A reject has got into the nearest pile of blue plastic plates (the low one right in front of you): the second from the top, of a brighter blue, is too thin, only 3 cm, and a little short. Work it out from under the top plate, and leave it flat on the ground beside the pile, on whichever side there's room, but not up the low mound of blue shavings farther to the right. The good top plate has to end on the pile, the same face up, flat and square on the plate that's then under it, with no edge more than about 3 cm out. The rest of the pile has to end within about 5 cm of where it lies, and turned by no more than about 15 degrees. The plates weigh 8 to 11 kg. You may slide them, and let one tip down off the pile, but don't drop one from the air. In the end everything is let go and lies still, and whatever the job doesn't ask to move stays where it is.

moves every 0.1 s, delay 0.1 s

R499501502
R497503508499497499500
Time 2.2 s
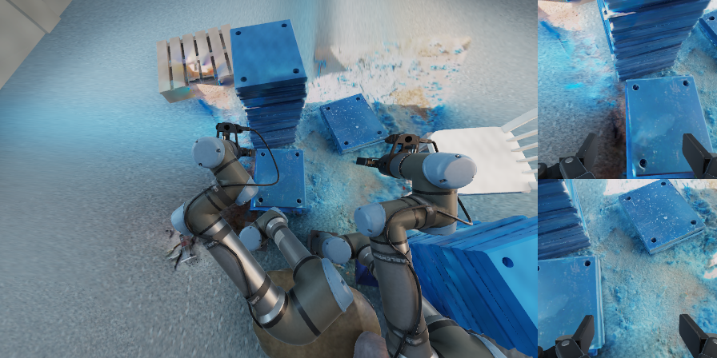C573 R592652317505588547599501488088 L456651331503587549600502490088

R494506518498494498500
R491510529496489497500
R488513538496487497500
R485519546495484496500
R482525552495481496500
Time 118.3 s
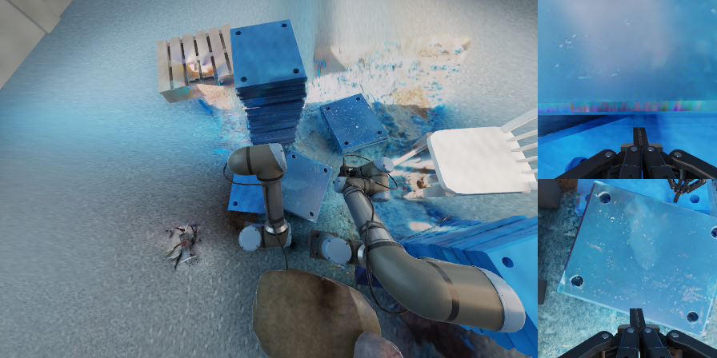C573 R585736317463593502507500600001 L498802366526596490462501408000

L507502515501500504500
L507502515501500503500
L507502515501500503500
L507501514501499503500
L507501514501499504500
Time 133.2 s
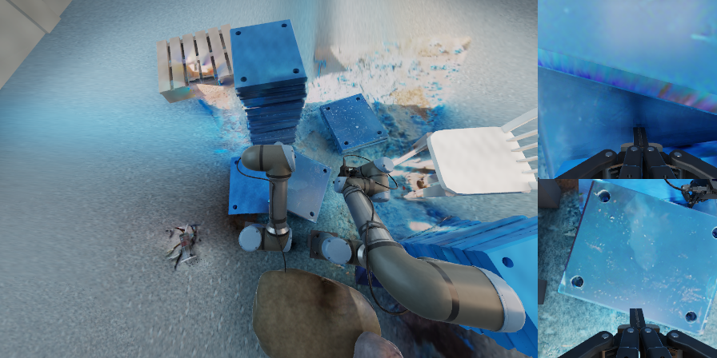C573 R585736317463593502507500600001 L497812383500600501488501401000

L494500495
L494500496
L494501496
L494501495
L494501496
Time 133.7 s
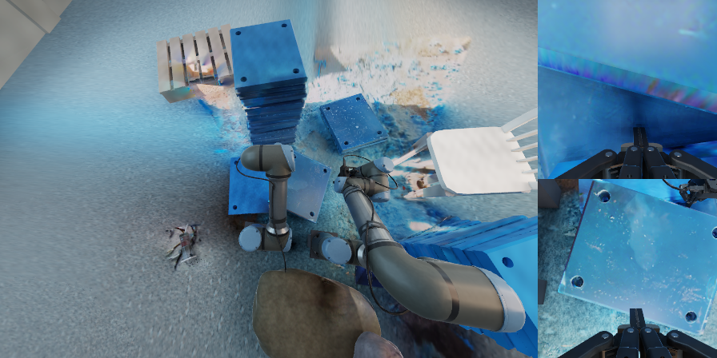C573 R585736317463593502507500600001 L497813381500600501488501401000

L495501497
L494501497
L494501496
L494501495
L495502497
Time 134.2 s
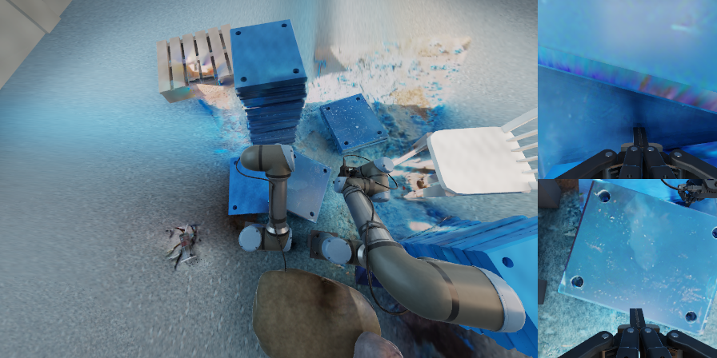C573 R585736317463593502507500600001 L496813381500600501488501401000

L493501494
L494499497
L492498495
L494497497
L494497497
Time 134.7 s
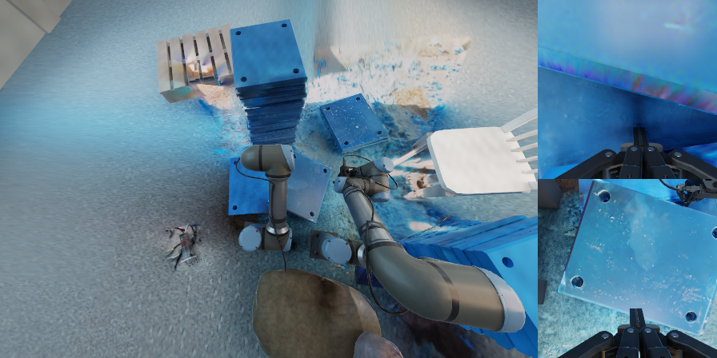C573 R585736317463593502507500600001 L496813379500600501488501401000

L495499499
L496501499
L496501499
L500500500
hold
L501500500
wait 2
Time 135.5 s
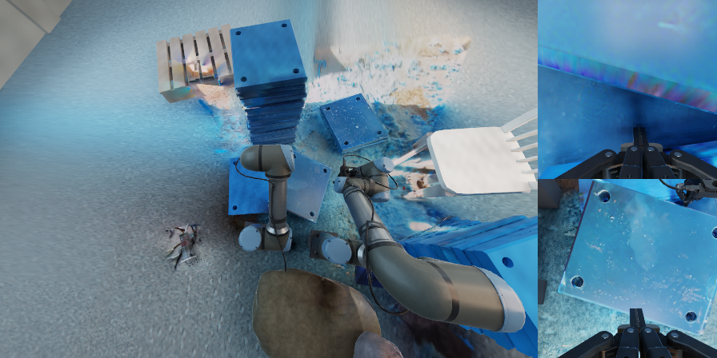C573 R585736317463593502507500600001 L496813379499600501488501401000

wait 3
L499500499500500499500
L498500498
L497500497
L496499497
L495499497
L494499496
L493500495
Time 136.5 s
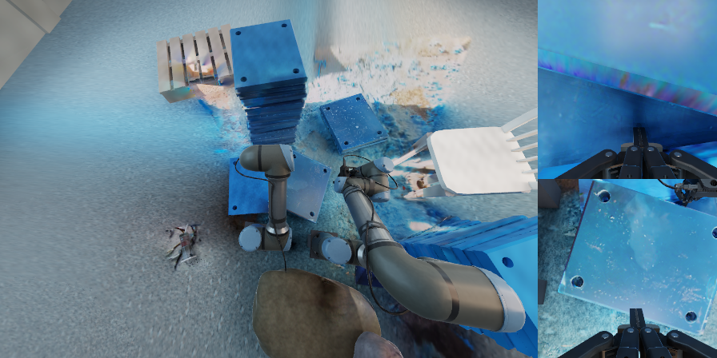C573 R585736317463593502507500600001 L495813378501600501488501401000

L493500494
L493500494
L493500494
L493500493
L494500493
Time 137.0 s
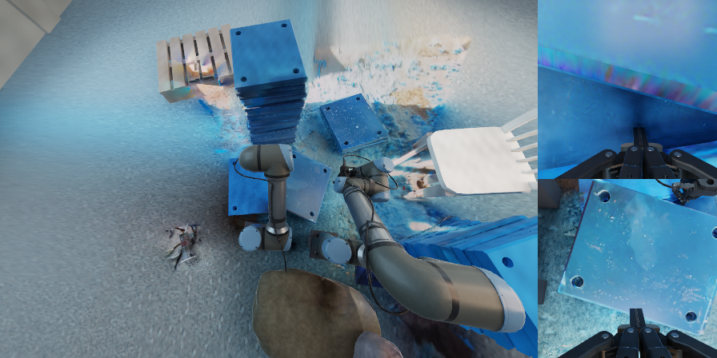C573 R585736317463593502507500600001 L494813376501600501488501401000

L494500493
L494500494
L493499492
L492499494
L489499490
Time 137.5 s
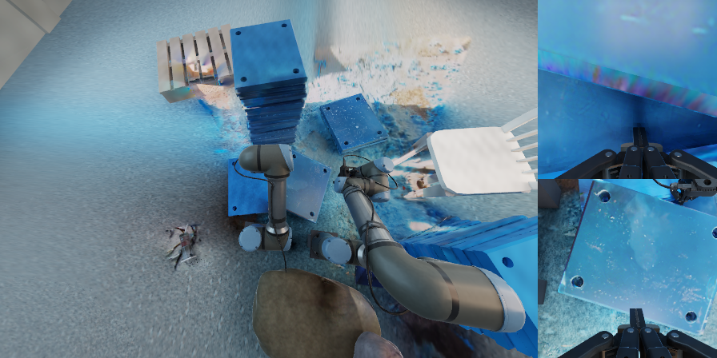C573 R585736317463593502507500600001 L494813374501600501488501401000

L489498490
L492499494
L488497489
L492498494
L489497491
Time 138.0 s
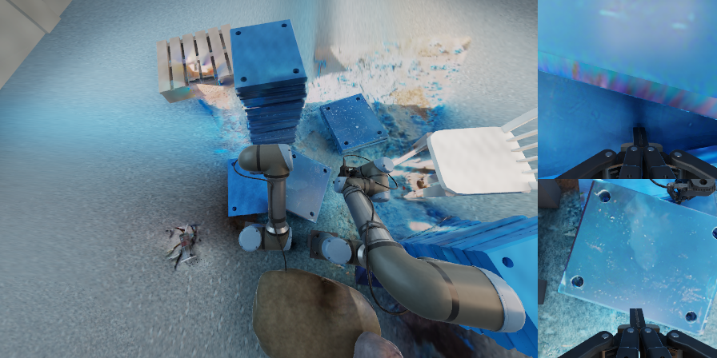C573 R585736317463593502507500600001 L493813371501600501488501401000

L493499495
L494499494
L493499493
L493500493
L493500493
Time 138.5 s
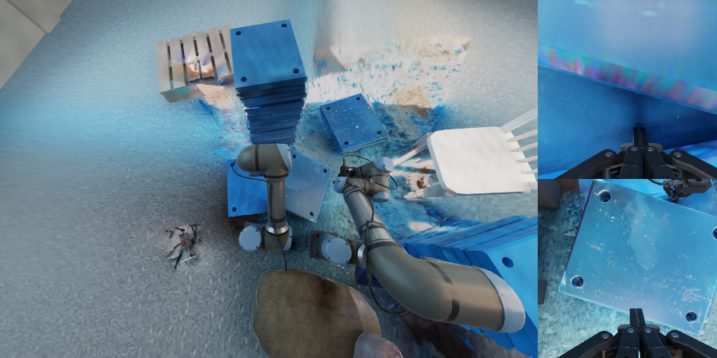C573 R585736317463593502507500600001 L491813369501600501488501401000

L493500493
L492500490
L492500493
L490498490
L492499494
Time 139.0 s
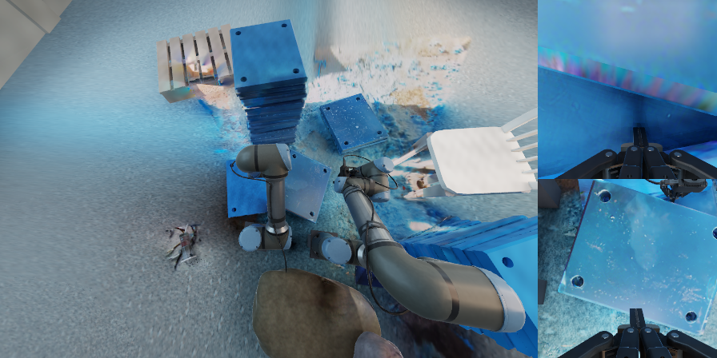C573 R585736317463593502507500600001 L491813367501600501488501401000

L489498489
L492500494
L490498490
L493499494
L490498491
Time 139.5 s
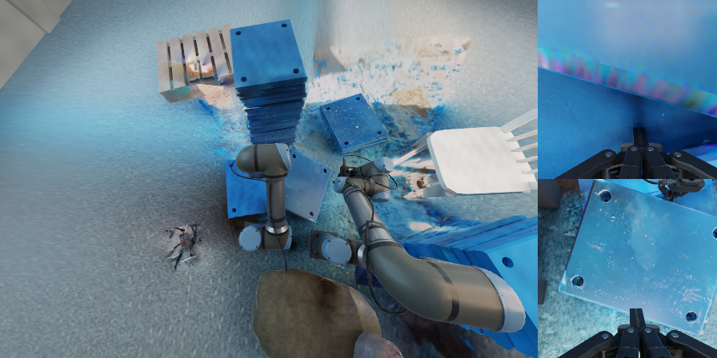C573 R585736317463593502507500600001 L490813364501600501488501401000

L492499494
L489497491
L492499495
L489497489
L493499494
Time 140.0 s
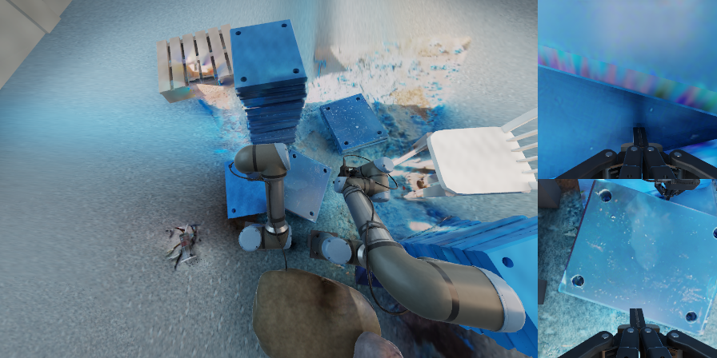C573 R585736317463593502507500600001 L489813362501600501488501401000

L490497490
L493499494
L491499491
L490498491
L492499494
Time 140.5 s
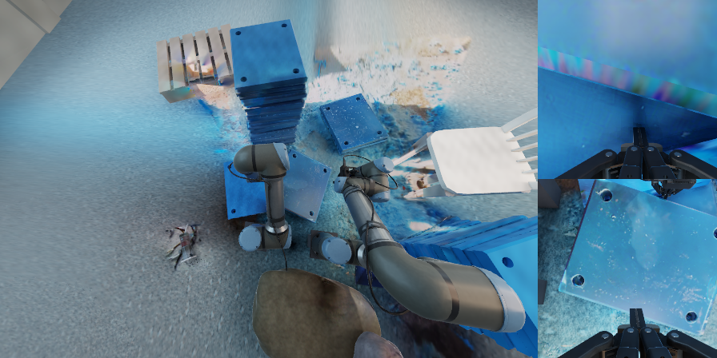C573 R585736317463593502507500600001 L488813360501600501488501401000

L489498489
L492499493
L490498489
L493499494
L493499491
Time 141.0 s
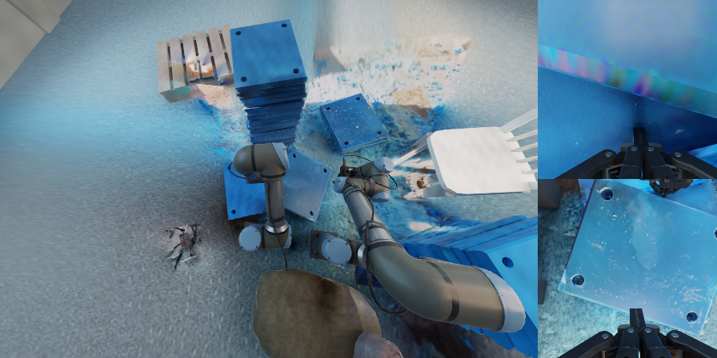C573 R585736317463593502507500600001 L486813357501600501488501401000

L494499494
L492498491
L494500494
L492500490
L494499494
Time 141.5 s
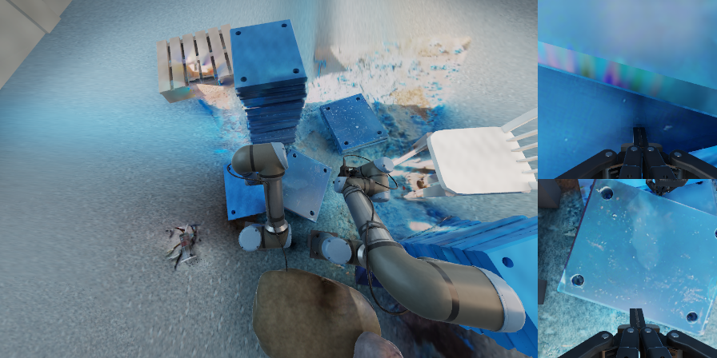C573 R585736317463593502507500600001 L485813354501600501488501401000

L495499493
L495499494
L494499493
L493499492
L495500496
